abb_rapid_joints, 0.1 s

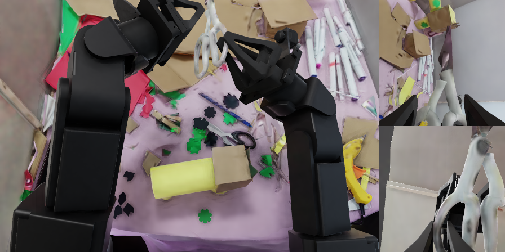R joints -33 -2 1 -73 -116 -7 57, 571 -31 287, 40 80 45, 11 45 -89, 13. L joints 44 2 -12 82 67 38 -54, 623 24 273, 65 -69 -32, 0 -42 91, 49. Camera 288 38 657, 38 -3 -92, -1 -100 3
T_ROB_R: MoveAbsJ [-32.7,-2.2,1.5,-73.0,-115.8,-6.9,56.7], vmax, fine, tool0;
T_ROB_R: g_MoveTo 13.3;
T_ROB_L: MoveAbsJ [44.1,2.2,-11.6,82.2,67.0,37.7,-54.5], vmax, fine, tool0;
T_ROB_L: g_MoveTo 48.9;

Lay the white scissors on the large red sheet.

T_ROB_R: g_MoveTo 0.0;
T_ROB_L: MoveAbsJ [45.5,2.9,-12.1,79.1,67.2,36.4,-53.1], vmax, fine, tool0;
T_ROB_L: g_MoveTo 49.7;
